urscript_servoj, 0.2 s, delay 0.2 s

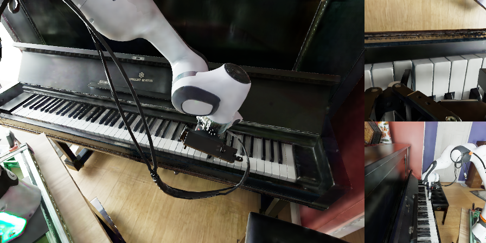R joints -13 39 -14 -110 25 133 -73, 511 -226 2, -12 23 -97, -46 85 26, 88. Camera 219 -488 553, 47 53 -71, 72 -69 -5
servoj([-0.2219, 0.6736, -0.2475, -1.9113, 0.4384, 2.3219, -1.2701])
rq_move(0)

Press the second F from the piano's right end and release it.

servoj([-0.2047, 0.5575, -0.2825, -1.9571, 0.3963, 2.2540, -1.2474])
